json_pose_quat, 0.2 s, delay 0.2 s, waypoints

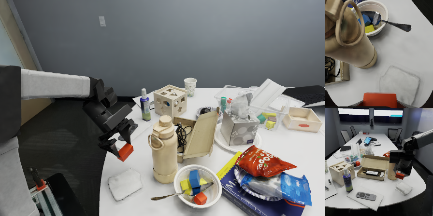R 322 88 137, 24 -56 -79, -96 -23 -14, 55. Camera 123 -333 569, 59 62 -52, 70 -71 -4
{"arm": {"position": [0.322, 0.088, 0.137], "rotation": [0.143, 0.728, -0.606, 0.287], "gripper": 0.055}}

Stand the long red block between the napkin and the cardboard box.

{"arm": {"position": [0.413, 0.145, 0.075], "rotation": [0.154, 0.761, -0.553, 0.304], "gripper": 0.048}}
